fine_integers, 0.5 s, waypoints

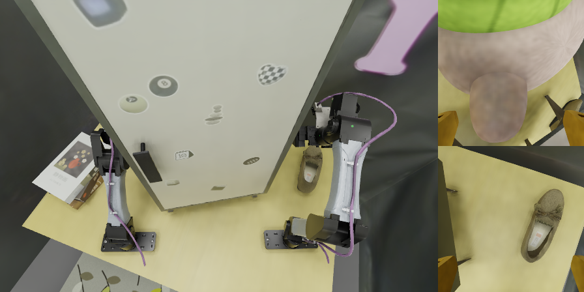R 268 -352 315, 47 1 -88, 0 -100 -1, 93. L 486 184 124, 15 -58 -80, 41 -70 58, 83. Camera -167 -25 985, 52 -1 -85, -2 -100 1
26804,-35210,31502,-30368,-11,-7593,9300,48587,18423,12374,24336,5851,147,8270

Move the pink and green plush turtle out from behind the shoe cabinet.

26803,-35210,31505,-30367,-10,-7595,9300,48803,18418,10794,24505,5946,98,6022
